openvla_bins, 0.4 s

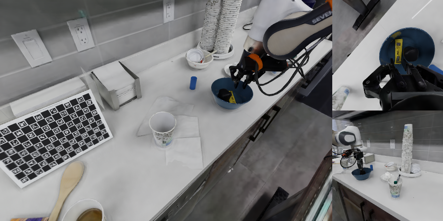R 316 -107 744, -1 65 76, -100 -4 2, 32. Camera 556, 1 -68 -73

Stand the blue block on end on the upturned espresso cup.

91 109 134 128 130 131 92
